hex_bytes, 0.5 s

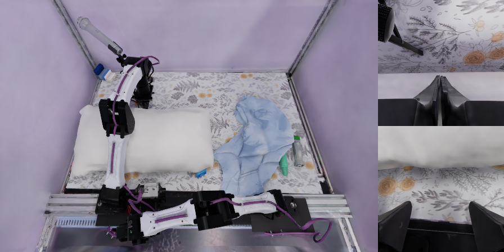R -178 807 189, -12 24 96, 98 15 8, 77. L -227 780 559, -2 100 -3, 100 2 -4, 0. Camera 855, -2 86 51, 100 2 0

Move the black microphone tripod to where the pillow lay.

B908A26939EC90A7B67FD9B195755979FBAA8FCFFF
